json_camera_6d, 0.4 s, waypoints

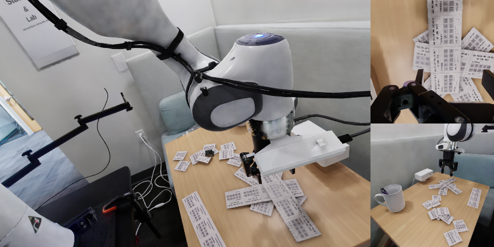R 226 131 480, 34 76 56, -94 33 12, 78. Camera 503, -37 -79 -49
{"arm": {"position": [0.226, 0.131, 0.480], "rotation": [0.094, 0.566, -0.819, -0.937, 0.329, 0.119], "gripper": 0.078}}

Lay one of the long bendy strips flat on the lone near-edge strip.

{"arm": {"position": [0.255, 0.191, 0.496], "rotation": [0.122, 0.482, -0.868, -0.929, 0.364, 0.072], "gripper": 0.077}}
